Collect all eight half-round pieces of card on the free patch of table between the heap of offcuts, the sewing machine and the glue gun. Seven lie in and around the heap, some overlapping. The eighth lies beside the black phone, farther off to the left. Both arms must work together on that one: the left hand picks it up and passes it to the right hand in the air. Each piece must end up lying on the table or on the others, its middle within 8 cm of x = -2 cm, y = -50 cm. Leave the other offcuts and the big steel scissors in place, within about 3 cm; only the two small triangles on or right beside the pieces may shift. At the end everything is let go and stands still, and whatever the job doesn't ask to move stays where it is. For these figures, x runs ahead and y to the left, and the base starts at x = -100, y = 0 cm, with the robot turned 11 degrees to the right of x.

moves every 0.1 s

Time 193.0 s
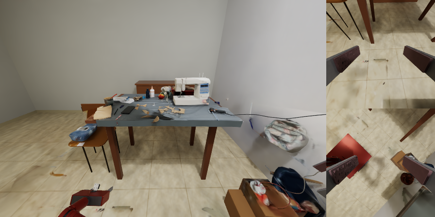C522 R607579303477593528572497569094e663521227 L404695369501566575600501498094e397646244 E500523

R482500478493495496500e486479504
R488500485495496497500e489485503
R493500492497498498500e494491503
R497501497e498497502
hold
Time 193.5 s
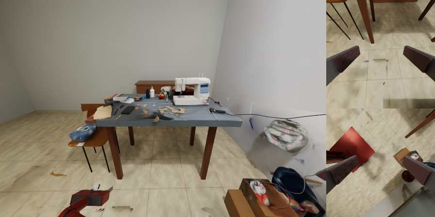C522 R603579297479596520569500573094e659515228 L404695369501566575600501498094e397646244 E500523

hold
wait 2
L498500500e499500500
L491500501501500501500e494499499
L480499502502500503500e487499498
L469498503503500505500e480497497
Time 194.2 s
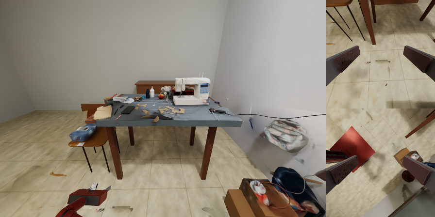C522 R603579297479596520569500573094e659515229 L398695370499565576600504498094e393645244 E500523

L459497504504500506500e474496496
L451494504505500507500e469494496
L443488505506501509500e464491495
L437483507507502510500e459487496
L431475508508502511500e455483496
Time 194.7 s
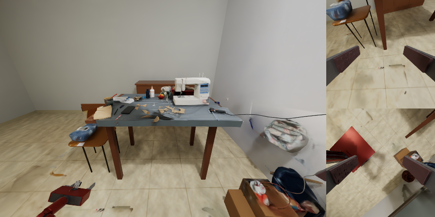C522 R603579297479596520569500573094e659515229 L369689374492555583598519497094e375640242 E500523

L428466509509503512500e452478497
L428457510509504512500e451473497
L428445511510505513500e450468499
L433433512511507514500e450462500
L440424513511509515500e452456502
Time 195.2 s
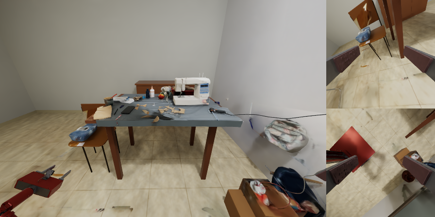C522 R603579297479596520569500573094e659515229 L336665380489538592592539495094e351626242 E500523

L449413515512511515500e454451505
L460404516512513516500e458446507
L474396516511514517500e462441509
L490390515511516515500e468438512
L507388514510519516500e474435514
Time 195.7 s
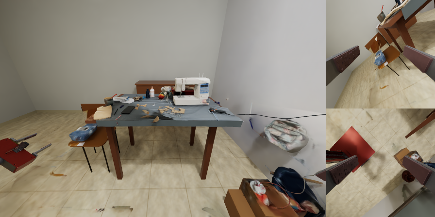C522 R603579297479596520569500573094e659515229 L318607389508514599573567484094e330593247 E500523

L523389512509520517500e480433517
L540391509508522517500e487431519
L556396504507523516500e494431521
L569404499506524516500e501432522
L582418494504526516500e508435525
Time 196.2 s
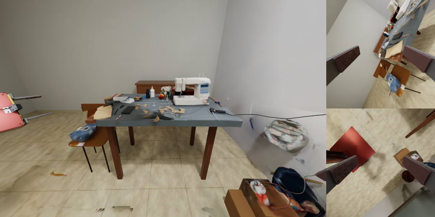C522 R603579297479596520569500573094e659515229 L346553391546508588540587471094e326559258 E500523

L588425487503526516500e514436525
L594436481501526516500e520441525
L596449476499526516500e525446526
L595463471498526515500e529450525
L592473465498525515500e531455523
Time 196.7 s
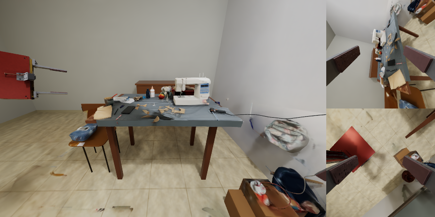C522 R603579297479596520569500573094e659515229 L394524378577526558498593462094e338530270 E500523

L586481461497524515500e533460521
L579488460496522514500e534465520
L571495460495521513500e534470518
L561500461495519512500e533475516
L552503463496517511500e530480514
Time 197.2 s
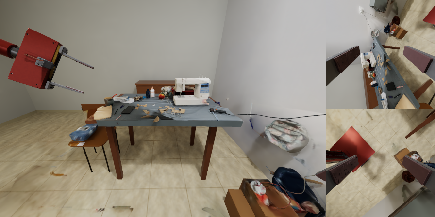C522 R603579297479596520569500573094e659515229 L432520357584548523462585464094e355513279 E500523

L543504466496515510500e526484511
L535504470496512508500e523487509
L526505476497509506500e518491506
L518504483498507505500e513494505
L510502491499504503500e509497504
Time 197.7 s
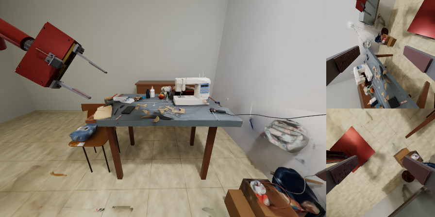C522 R603579297479596520569500573094e659515229 L446522344581559506446578468094e365508283 E500523

L504501497e503499501
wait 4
B505503500
B509505500
B513507500
B516509500
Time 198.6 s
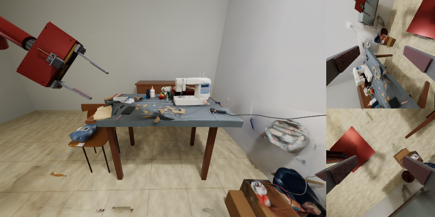C522 R603579297479596520569500573094e659515229 L447522344580560505445577468094e365507284 E500523

B517509500
B517509500
B517509500
B516509500
B516509500
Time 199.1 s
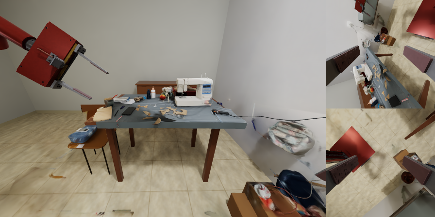C523 R602577295479596520569500572094e657513227 L446520344580560504444577469094e365505284 E500523

B516509500
B516509500
B517509500
B517509500
B517509500
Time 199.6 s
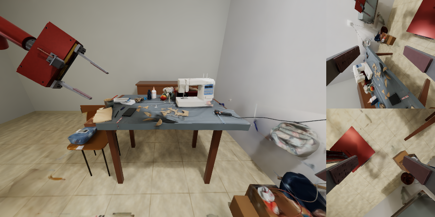C523 R597577297479596520569500573094e652513229 L441520344580560505445577468094e359505284 E500523

B516509500
B516510500
B516510500
B516509500
B517509500
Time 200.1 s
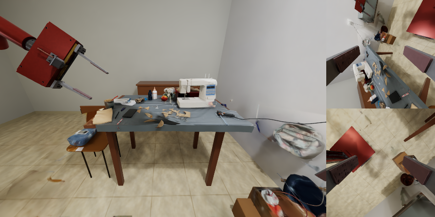C522 R602574294479596521570500572094e657509225 L447516343580560504444577469094e365502285 E500523

B517509500
B517509500
B517509500
B516509500
B516509500
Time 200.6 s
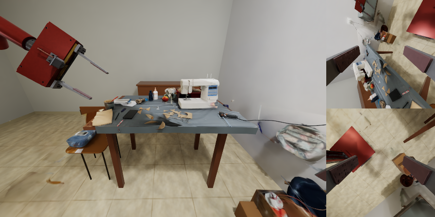C523 R603576296479596520569500573094e658511228 L447518343580560505445577468094e365504284 E500523

B516509500
B516509500
B517510500
B517510500
B517510500
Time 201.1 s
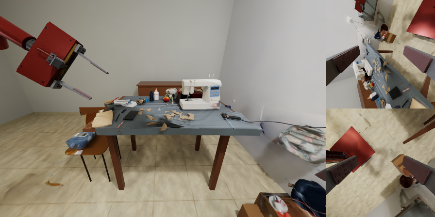C522 R602575294479596520569500572094e658510225 L447517342580560504444577469094e365503283 E500523

B517509500
B516509500
B516509500
B516509500
B516509500
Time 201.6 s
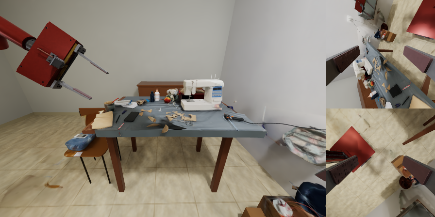C523 R606573298479596520569500572094e661509229 L450516345580560505445577469094e369501286 E500523

B516509500
B516509500
B517509500
B517509500
B517509500
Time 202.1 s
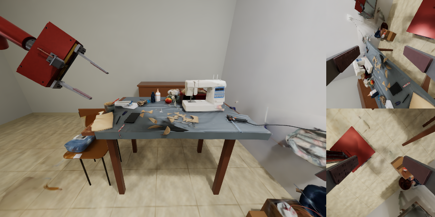C523 R599576295479596520569500573094e654511227 L443518343580560505445577468094e361503283 E500523

B517509500
B516509500
B516509500
B516509500
B516509500
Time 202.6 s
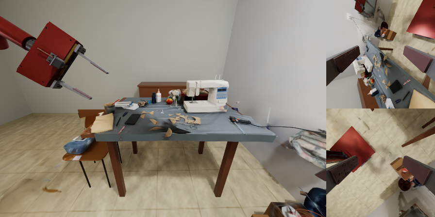C523 R604578297479596520569500572094e659513228 L448520345580560504445577469094e367506285 E500523

B517509500
B517510500
B517510500
B516510500
B516509500
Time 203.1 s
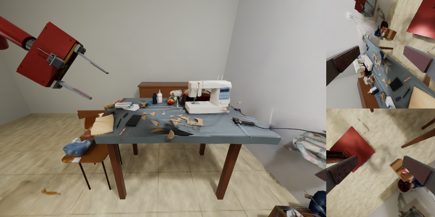C522 R604575295479596520568500573094e660510227 L448518341580560505445577468094e367503281 E500523

B516509500
B516509500
B517509500
B517509500
B517509500
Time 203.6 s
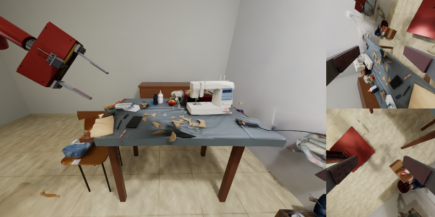C523 R602578293479596520569500573094e658513225 L446520340580560505445577468094e365506280 E500523

B516509500
B516509500
B516509500
B516509500
B517509500
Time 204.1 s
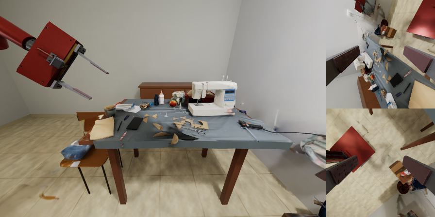C523 R602576292479596521570500572094e657512223 L447519342580560504444577469094e365504283 E500523

B517509500
B517509500
B517509500
B516509500
B516510500
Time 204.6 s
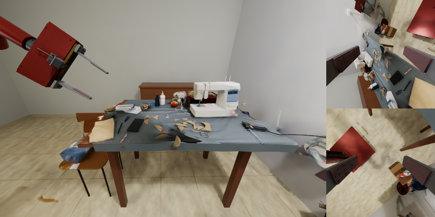C523 R602578295479596520569500573094e658514227 L446521342580560505445577468094e365506282 E500523

B516510500
B516510500
B517509499
B517509500
B517509500
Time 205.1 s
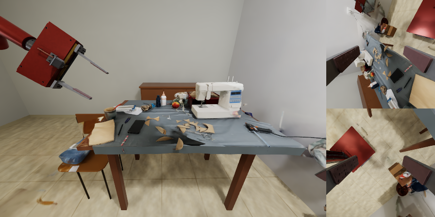C523 R602576294479596520569500573094e658512226 L446519341580560505445577468094e365504281 E500523

B516509500
B516509500
B516509500
B516509500
B517509500
